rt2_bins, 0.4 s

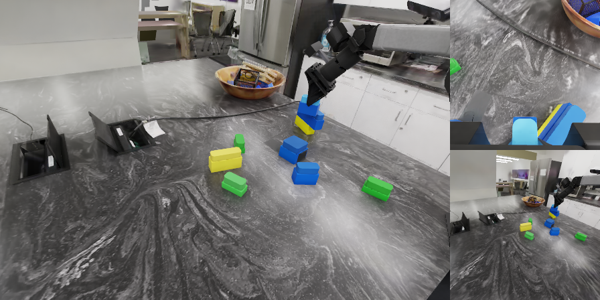R 459 -236 140, 62 0 -79, 0 -100 1, 28. Camera 298 563 454, 43 -69 -58, -83 -56 5

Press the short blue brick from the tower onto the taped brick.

0 124 146 121 126 128 183 255
